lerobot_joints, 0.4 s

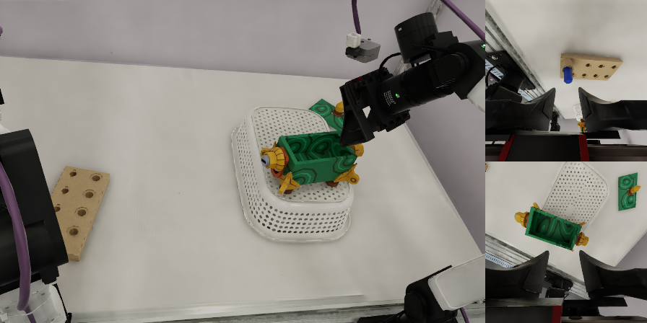R joints 17 75 83 -63 -8 -10, 279 -196 246, 49 29 -82, 51 -86 0, 67. L joints 22 79 66 -75 0 -63, 210 356 130, 2 1 -100, 100 -10 2, 52. Camera -249 190 731, 66 -24 -71, -15 -97 19
{"right_j1.pos": 17.3, "right_j2.pos": 75.3, "right_j3.pos": 83.0, "right_j4.pos": -63.1, "right_j5.pos": -7.7, "right_j6.pos": -10.3, "right_grip.pos": 74, "left_j1.pos": 21.7, "left_j2.pos": 79.4, "left_j3.pos": 65.9, "left_j4.pos": -75.0, "left_j5.pos": -0.3, "left_j6.pos": -62.6, "left_grip.pos": 57}

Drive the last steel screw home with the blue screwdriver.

{"right_j1.pos": 17.3, "right_j2.pos": 75.3, "right_j3.pos": 83.0, "right_j4.pos": -63.1, "right_j5.pos": -7.7, "right_j6.pos": -10.3, "right_grip.pos": 74, "left_j1.pos": 21.1, "left_j2.pos": 80.0, "left_j3.pos": 65.5, "left_j4.pos": -74.0, "left_j5.pos": -0.2, "left_j6.pos": -63.6, "left_grip.pos": 57}
